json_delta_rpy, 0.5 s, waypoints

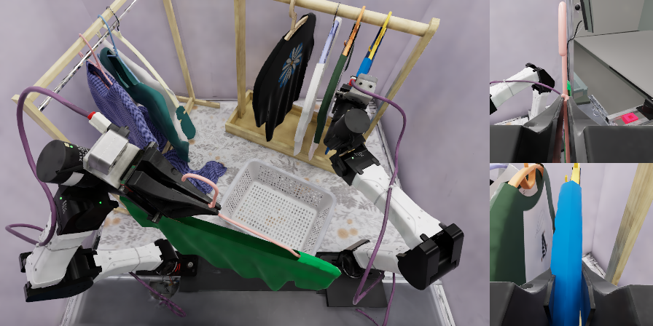R 382 -255 429, 89 -41 19, -42 -91 1, 19. L -30 87 607, -32 -89 31, -94 34 -1, 5. Camera -177 31 961, 52 2 -85, 2 -100 -1

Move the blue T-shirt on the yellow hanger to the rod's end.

{"right": {"position": {"x": -2.0, "y": -0.1, "z": 9.5}, "rotation": {"roll": 0.3, "pitch": -0.8, "yaw": 0.0}, "grip": 0.00}, "left": {"position": {"x": -0.1, "y": 0.0, "z": -0.1}, "grip": 0.00}}
